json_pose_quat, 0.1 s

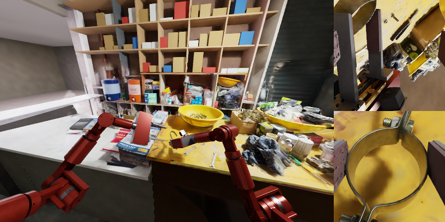R 628 -46 59, 63 50 -59, 55 -83 -11, 50. L 626 18 118, 31 -84 -44, 72 -10 69, 67. Base. Camera 97 -1 458, 94 0 -35, 0 -100 0
{"right": {"position": [0.628, -0.046, 0.059], "rotation": [0.177, -0.862, -0.231, -0.415], "gripper": 0.050}, "left": {"position": [0.626, 0.018, 0.118], "rotation": [0.519, 0.736, 0.425, -0.092], "gripper": 0.067}, "base": [0.000, 0.000, 0.000]}

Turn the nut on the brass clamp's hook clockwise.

{"right": {"position": [0.625, -0.052, 0.078], "rotation": [0.226, -0.855, -0.219, -0.413], "gripper": 0.009}, "left": {"position": [0.628, 0.011, 0.114], "rotation": [0.519, 0.738, 0.422, -0.089], "gripper": 0.066}}
